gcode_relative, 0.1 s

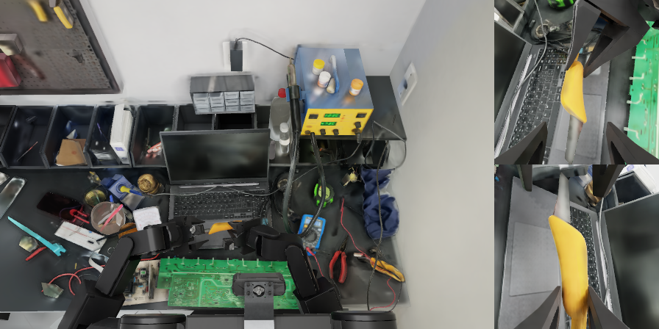R 340 66 134, 50 68 -53, 76 -7 64, 23. L 315 149 167, 34 -68 -65, -94 -20 -28, 52. Camera -22 20 1180, 49 -1 -87, -2 -100 0

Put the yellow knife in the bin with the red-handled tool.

T1 G91 G1 X0.0 Y0.0 Z0.0 A0.0 B0.0 C0.0 S6.8
T2 G91 G1 X3.6 Y-6.8 Z-4.4 A0.3 B-0.1 C-0.8 S51.6
